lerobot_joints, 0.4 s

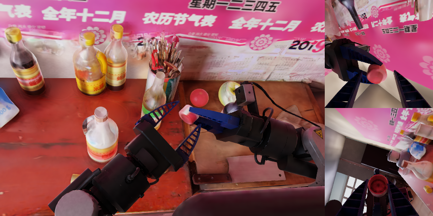R joints -5 -19 11 -106 65 -59 75, 324 37 294, 25 95 19, 32 10 -94, 37. L joints 22 29 -14 -132 122 26 29, 317 51 297, 67 -73 15, 67 68 30, 63. Camera 9 218 825, 52 -19 -83, -10 -98 16
{"right_j1.pos": -5.2, "right_j2.pos": -19.0, "right_j3.pos": 10.9, "right_j4.pos": -106.5, "right_j5.pos": 64.8, "right_j6.pos": -59.0, "right_j7.pos": 75.1, "right_grip.pos": 36, "left_j1.pos": 22.0, "left_j2.pos": 29.4, "left_j3.pos": -14.1, "left_j4.pos": -132.0, "left_j5.pos": 121.7, "left_j6.pos": 26.2, "left_j7.pos": 29.4, "left_grip.pos": 62}

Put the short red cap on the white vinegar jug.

{"right_j1.pos": -5.3, "right_j2.pos": -19.3, "right_j3.pos": 11.3, "right_j4.pos": -106.4, "right_j5.pos": 64.4, "right_j6.pos": -58.4, "right_j7.pos": 74.8, "right_grip.pos": 0, "left_j1.pos": 20.6, "left_j2.pos": 29.9, "left_j3.pos": -15.5, "left_j4.pos": -131.9, "left_j5.pos": 120.6, "left_j6.pos": 24.4, "left_j7.pos": 28.1, "left_grip.pos": 21}
